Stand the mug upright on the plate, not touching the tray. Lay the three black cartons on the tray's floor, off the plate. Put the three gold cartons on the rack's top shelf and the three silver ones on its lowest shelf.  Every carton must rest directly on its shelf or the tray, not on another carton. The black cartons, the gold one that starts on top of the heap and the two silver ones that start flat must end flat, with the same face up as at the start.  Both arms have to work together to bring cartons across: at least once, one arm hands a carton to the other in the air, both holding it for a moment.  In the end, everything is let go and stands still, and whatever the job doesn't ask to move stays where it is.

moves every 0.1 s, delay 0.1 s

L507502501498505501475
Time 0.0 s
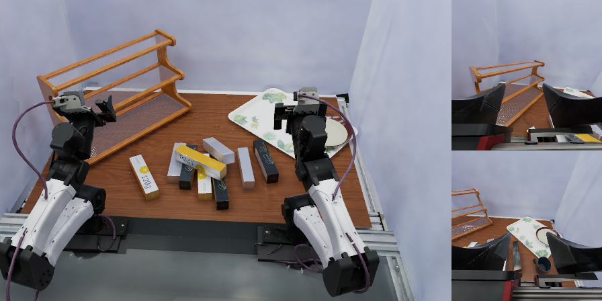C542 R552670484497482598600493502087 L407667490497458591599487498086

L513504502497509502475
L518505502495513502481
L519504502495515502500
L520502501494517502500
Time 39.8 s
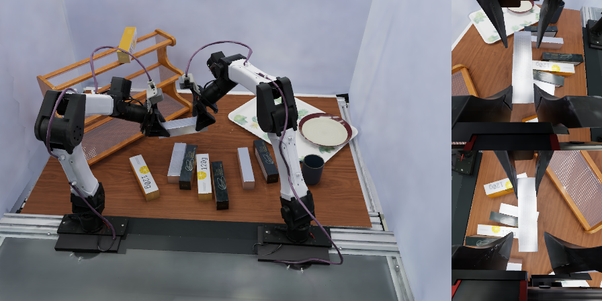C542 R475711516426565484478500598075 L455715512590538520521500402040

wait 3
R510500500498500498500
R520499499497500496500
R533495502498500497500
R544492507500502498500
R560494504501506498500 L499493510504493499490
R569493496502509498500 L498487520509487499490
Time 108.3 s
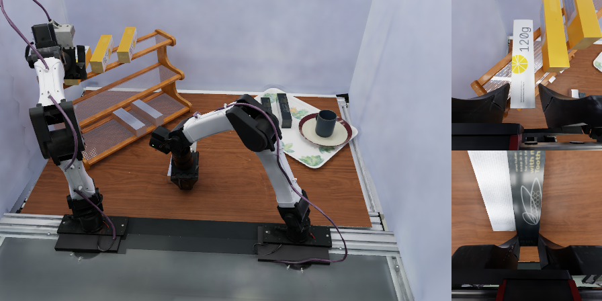C542 R469748479501593537600500498037 L380673529496551586600501504066

L501496503
L502492497501502499500
L504489489499502498500
R503490502502500500490 L503479481
R507480503 L502468474499500500500
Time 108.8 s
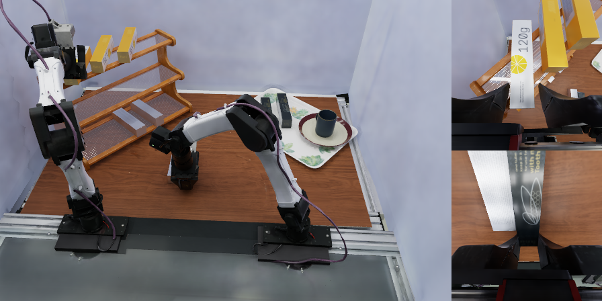C542 R469748479501593537600500498037 L380673528498551586600499503066

R516467503503498501490 L505458469502498501500
R522454503503497502490 L510457464503497502500
R539448506503493504490 L521473459502496502500
R558452510501492503490 L529485457502494502500
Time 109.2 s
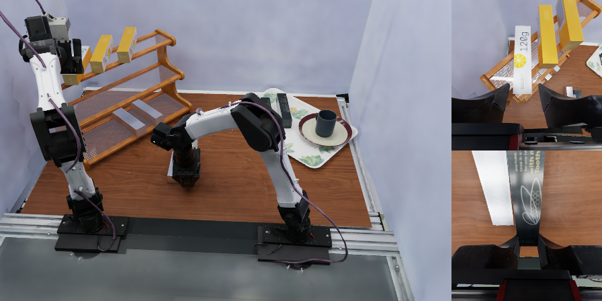C542 R472739478498593538600502502036 L381663521496549587600499505066

R580468514499489500490 L542506458501494501500
R588479518498487498490 L551526461499495500500
R587487517498483498490 L549539468498494499500
R582489517499480499490 L544538477500493499500
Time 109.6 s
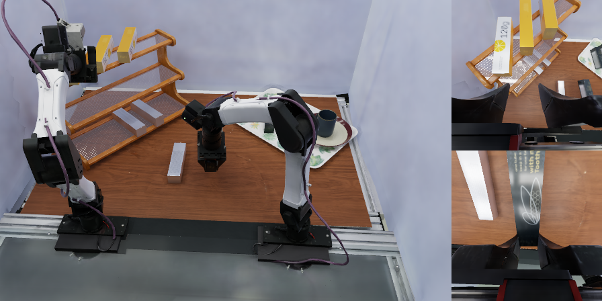C542 R494729483495593536600503506036 L398665510499548588600500501066

R574490517500478500490 L538535485503491499500
R569491518501477500490 L536532490504490499500
R564493517502476500490 L537532493506490498500
R562494515502475500490 L539532495507490498500
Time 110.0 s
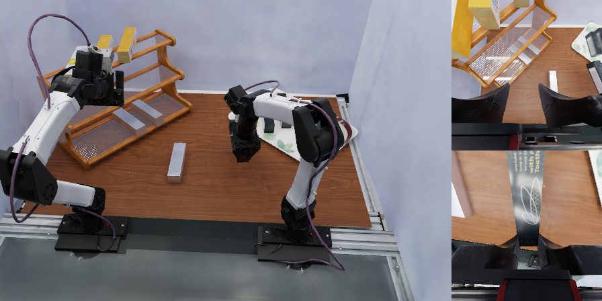C542 R519725490491594534598504518036 L416680503503551586600499497066

R561495514501474499490 L544537495508491497500
R559495514501474500490 L548539495508491497500
R557495516502473500490 L551541495508492496500
R554492520503473501490 L553542496508492496500
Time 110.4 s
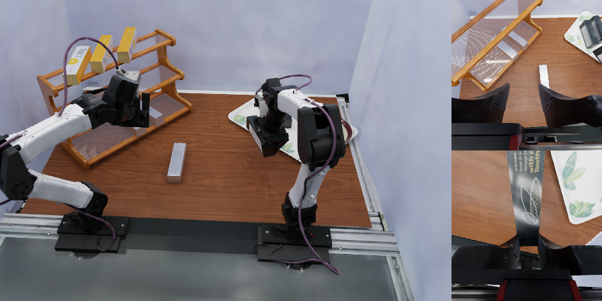C542 R540724495487594531595502532036 L435696498507550586600499493066

R553492527504472501490 L552543497509492495500
R554494530505472501490 L551544496509493495500
R554499533505472501490 L542542498509493495500
R553501535505473502490 L535539499509494495500
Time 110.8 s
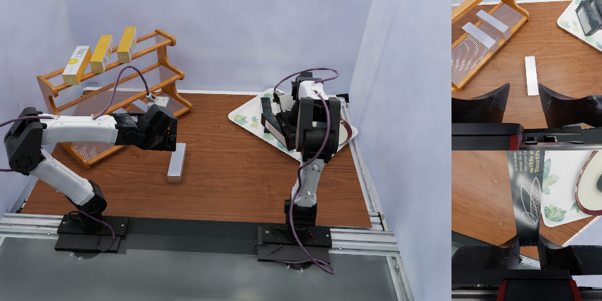C542 R562722503482594528586501551036 L455717493509550586599500490066

R548505539505474501490 L520535502508494496500
R544508541506476501490 L509531503507494497500
R532517533506480502490 L500523504506494499500
R522524525505483503490 L497517504506495500500
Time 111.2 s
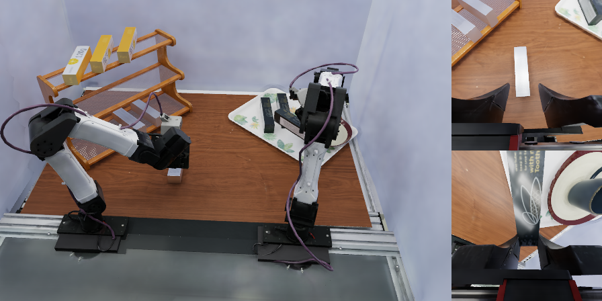C542 R577724514480594526577499564036 L461730492508549587600499491066

R508527513503488504490 L495508504505496501500
R501527509503492504490 L495501504505496501500
R497517509505495504490 L495496504505496502500
R496511506504497505490 L494495503505496502500
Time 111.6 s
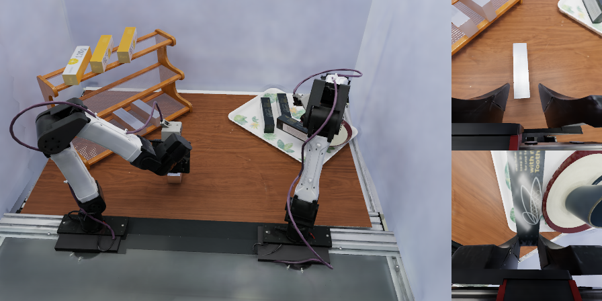C542 R582732517477595523569499572036 L461734493508548587600497492066

R495509503503498505490 L493496503504496503500
R495508502502499505490 L493497502504497504500
R495507502502499505490 L493497502503497504500
R494508501502499505490 L494499501502498503500
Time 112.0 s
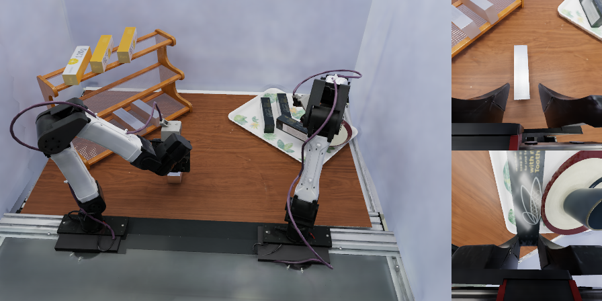C542 R582732517477594524568498573036 L461733493507546588600498494066

R495507501501500505490 L496499500
R497506500501500504490 L497500500
R499502501 L498501499
L499501499
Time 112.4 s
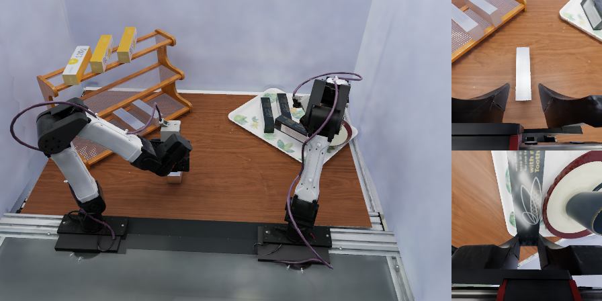C542 R581734517473593525568500573036 L460732494505544590600499495066

hold
hold
hold
hold
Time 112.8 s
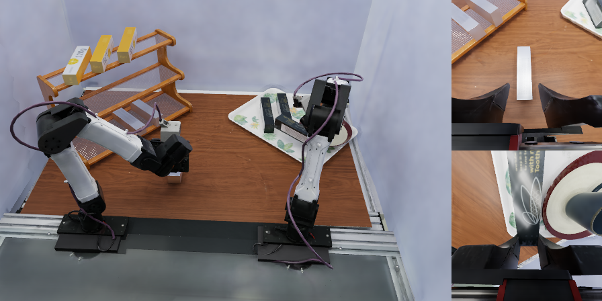C542 R581734518472593526568500573036 L459733493504545589600500495066

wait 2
R499507499 L500507500
R499514499 L499514501500499499500
R499521500 L499523501
R500521502 L500527500
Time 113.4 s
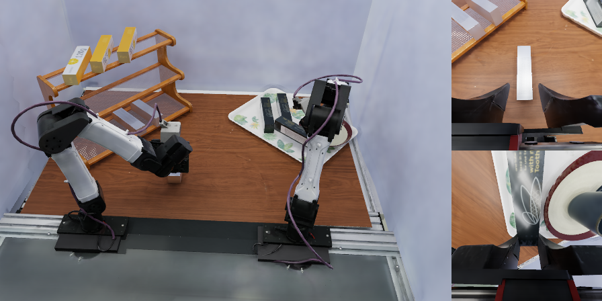C542 R581736517472593525568501573037 L459734493503545589600501495066

R501518504502500500490 L501522500
R501516505 L504516501502499496500
R500514504 L505511503502499495500
R501512505 L504510502502499495500
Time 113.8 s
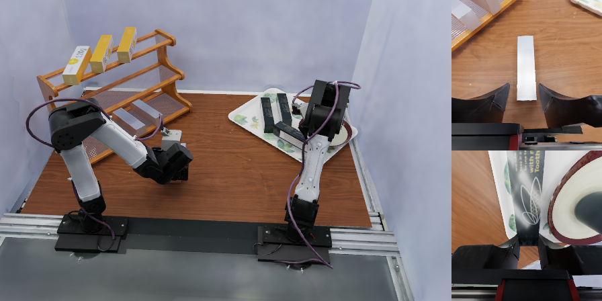C542 R580741516472593525568501573037 L458742493502546589600504496066

R500511504 L502509502502499496500
R500510503 L502509501502499496500
R500510503 L502509502502499496500
R500510502 L501509502501499497500
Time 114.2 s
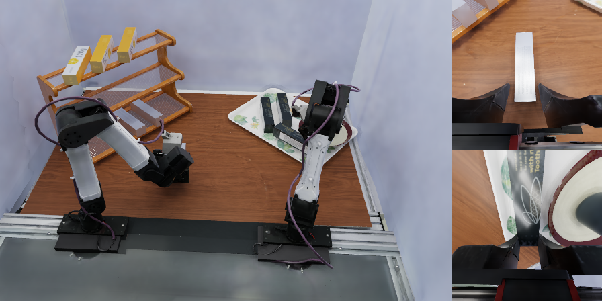C542 R581744517472592526568500573037 L458745493503546589600503496066

R500509502 L500507502501499497500
R499507502 L501503501501499497500
R500505502 L501501501501499497500
R500503502
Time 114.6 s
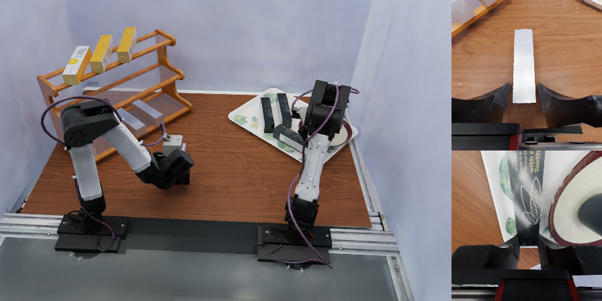C542 R581745517472592526568500573037 L459747493503546589600502496066

R499503501
R499503501
R499503501
R499503500
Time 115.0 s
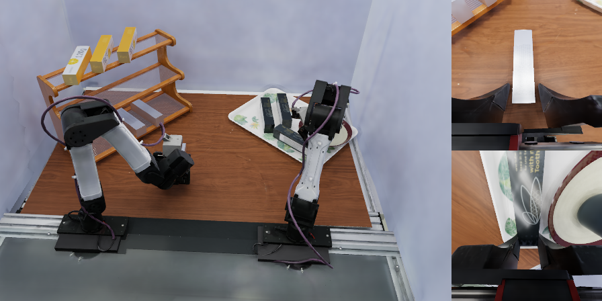C542 R581746517472592526568500573037 L459747493503545589600501496066

hold
hold
hold
hold
